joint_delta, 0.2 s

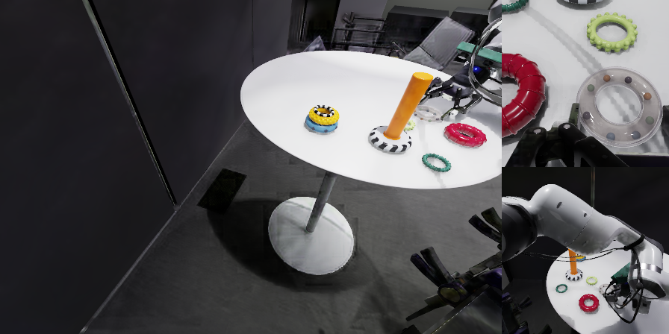R joints -35 61 -3 -68 41 92 38, 583 -244 15, 0 77 -64, 100 0 0, 79. Camera 272 544 403, 63 -30 -72, -43 -90 0

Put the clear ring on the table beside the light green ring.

R499500498500501499498509
